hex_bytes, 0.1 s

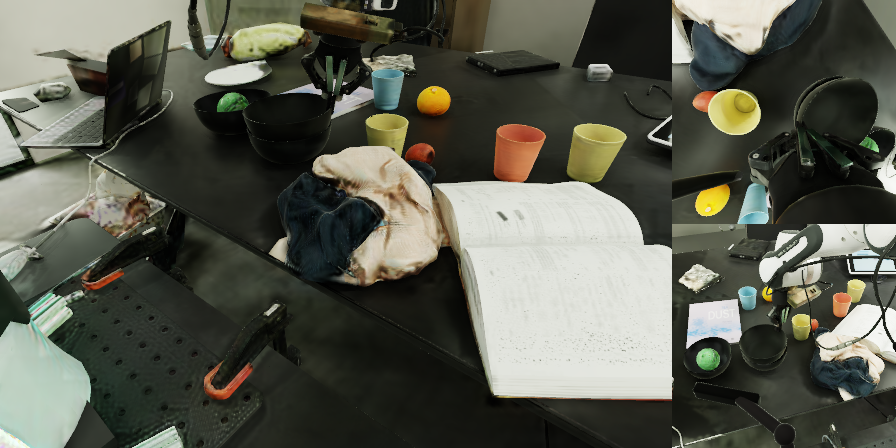R -17 277 759, -18 98 3, -98 -18 10, 4. Camera 378, -1 59 81, 100 2 0

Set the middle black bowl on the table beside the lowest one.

8017FD7F3800800800FF0
